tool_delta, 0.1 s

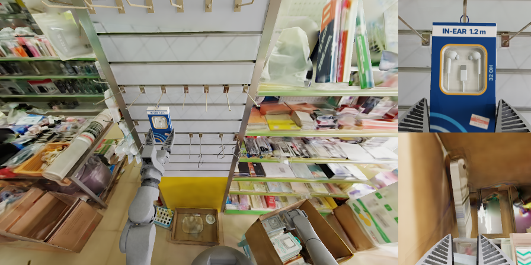R 578 1108 322, 30 92 24, 27 16 -95, 33. L -179 432 495, 0 -13 99, 100 0 0, 97. Camera 1901, -1 66 75, 100 1 0

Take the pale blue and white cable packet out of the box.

R501501498500500500495 L500500500500500500508
